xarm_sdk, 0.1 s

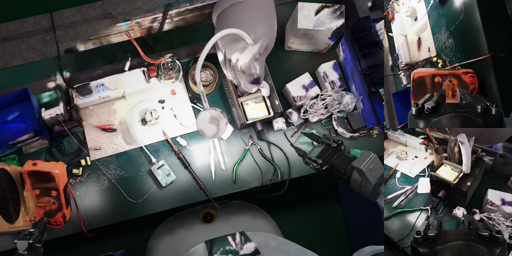R 277 -261 103, 61 38 -69, 56 -83 4, 39. L 229 389 134, 59 -15 -79, -77 21 -61, 22. Camera 183 39 1108, 19 -5 -98, -24 -97 0
right.set_servo_cartesian([276.6, -261.4, 103.3, 176.7, -46.1, 36.3])
right.set_gripper_position(323)
left.set_servo_cartesian([229.0, 389.3, 134.1, -142.6, 0.7, -104.8])
left.set_gripper_position(178)

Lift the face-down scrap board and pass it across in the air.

right.set_servo_cartesian([267.5, -290.2, 106.4, 177.1, -40.3, 43.2])
right.set_gripper_position(369)
left.set_servo_cartesian([229.0, 389.3, 134.1, -142.6, 0.8, -104.8])
left.set_gripper_position(185)
